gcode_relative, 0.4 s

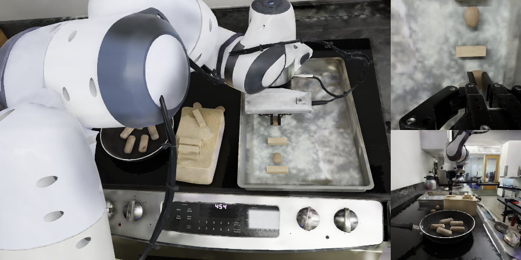R 597 -186 66, 0 -1 -100, -2 100 -1, 14. Camera -4 -208 872, 56 22 -80, 14 -98 -17

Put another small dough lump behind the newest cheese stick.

G91 G1 X3.9 Y-0.3 Z-23.6 A0.2 B0.1 C0.0 S0.0
